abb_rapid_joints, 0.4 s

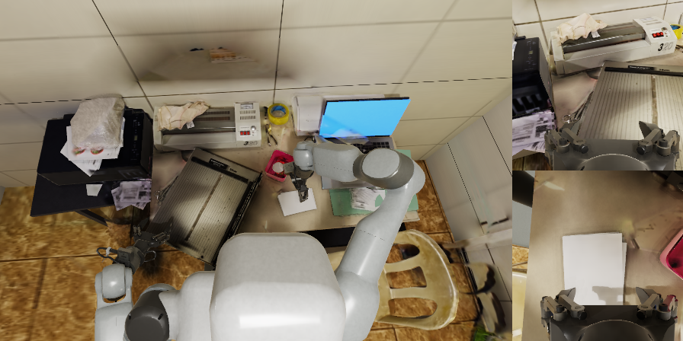R joints 47 63 -120 87 50 -19 -48, 450 -208 46, -14 -3 -99, 96 23 -14, 89. L joints 116 -70 -73 -136 -23 33 31, 298 346 169, 80 -17 -58, -23 -97 -3, 89. Camera 41 -11 1234, 40 -1 -92, -1 -100 1
T_ROB_R: MoveAbsJ [47.5,63.3,-120.5,87.2,49.5,-18.7,-48.3], vmax, fine, tool0;
T_ROB_R: g_MoveTo 89.4;
T_ROB_L: MoveAbsJ [116.2,-70.0,-72.7,-136.2,-22.6,33.3,30.7], vmax, fine, tool0;
T_ROB_L: g_MoveTo 89.4;

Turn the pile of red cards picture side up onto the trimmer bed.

T_ROB_R: MoveAbsJ [46.0,63.8,-120.4,87.0,49.3,-18.8,-47.0], vmax, fine, tool0;
T_ROB_R: g_MoveTo 85.1;
